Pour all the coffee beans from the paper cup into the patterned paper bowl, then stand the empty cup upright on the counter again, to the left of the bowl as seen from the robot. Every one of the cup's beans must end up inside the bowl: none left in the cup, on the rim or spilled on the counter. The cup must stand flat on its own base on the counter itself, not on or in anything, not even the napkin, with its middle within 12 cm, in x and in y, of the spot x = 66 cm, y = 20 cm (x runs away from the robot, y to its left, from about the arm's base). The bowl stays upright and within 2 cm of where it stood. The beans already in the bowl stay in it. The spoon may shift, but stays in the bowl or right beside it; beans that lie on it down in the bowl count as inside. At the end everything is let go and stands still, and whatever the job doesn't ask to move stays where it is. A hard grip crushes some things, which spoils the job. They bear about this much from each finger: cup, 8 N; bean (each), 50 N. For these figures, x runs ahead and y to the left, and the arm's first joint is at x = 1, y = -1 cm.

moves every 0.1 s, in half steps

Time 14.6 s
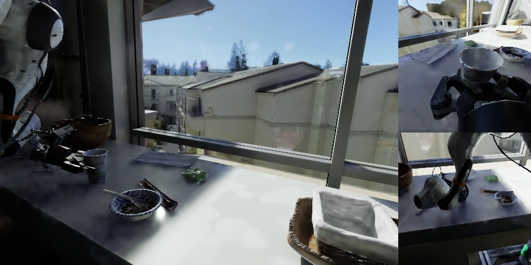C512 R407581443592534518519500402088e394465376

R498496504499468498500
R498492501500464500500
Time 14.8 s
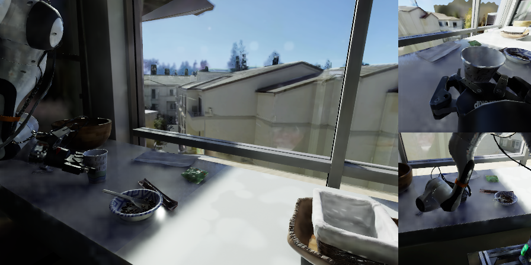C512 R406582444591533525527500404088e394464375

R503486497500474500500
R506484495501484502500
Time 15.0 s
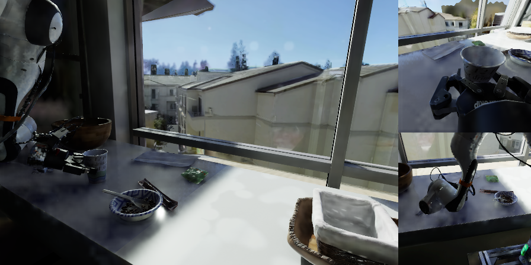C512 R406582444589533531533499406088e395462374

R505484496500494503500
R503488500
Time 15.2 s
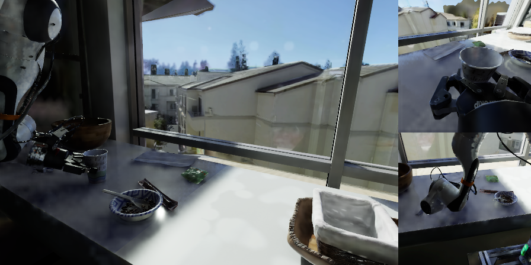C512 R406581444588534533535500406088e395461373

R501490502
R503494500
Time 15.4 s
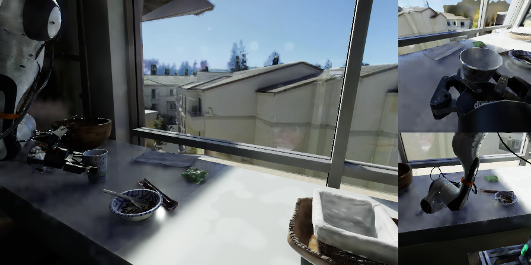C512 R406581444588534533535500406088e395460372

R503496500
R503496500
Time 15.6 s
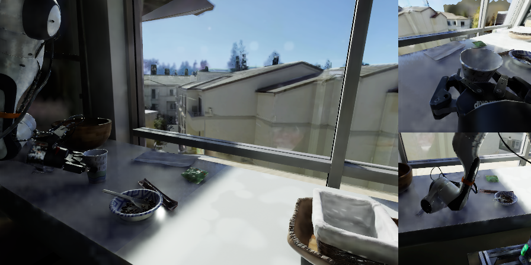C512 R406581444588534533535500406088e395460372

hold
hold
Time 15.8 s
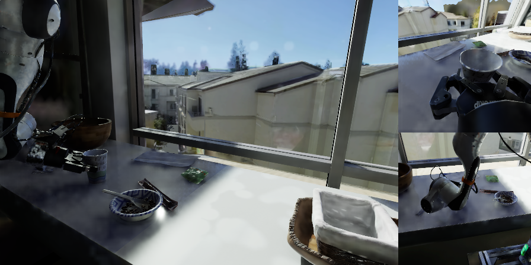C512 R406580444588534533535501406088e395459372

hold
hold
hold
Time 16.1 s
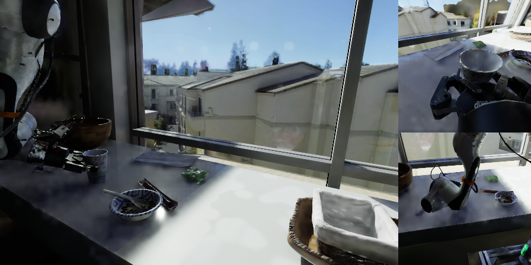C512 R407580444588534533535501406088e396459372

hold
hold
hold
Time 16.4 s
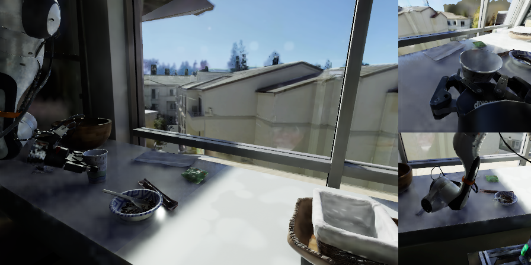C512 R407580444588534533535500406088e396459372

R499500498499500498490
R499500498499500498490
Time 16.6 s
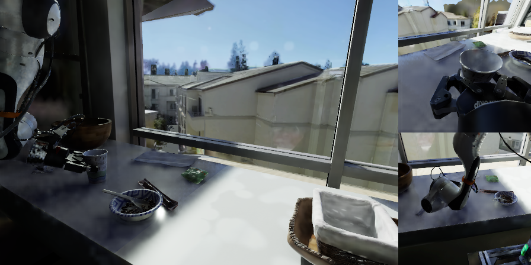C512 R407580444588534533535500406082e395459372

R499500498499500498491
hold
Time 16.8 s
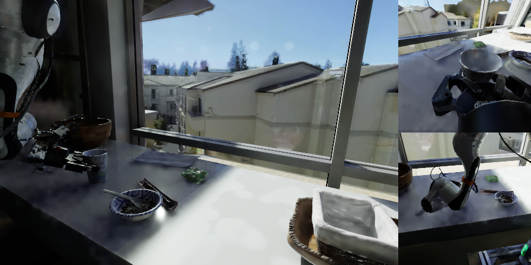C512 R407580444588534533536500407078e395459372

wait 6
R504480499
R507458496
